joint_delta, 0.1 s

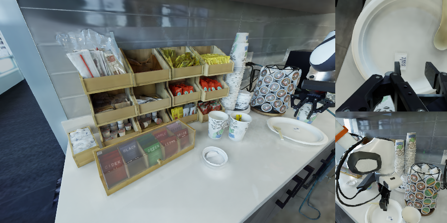R joints -21 4 -27 -141 4 143 31, 321 -350 92, -2 1 -100, 99 14 -2, 42. Camera 378 476 418, 63 -62 -47, -71 -71 -2

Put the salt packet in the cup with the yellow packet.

R468572503505572567404499
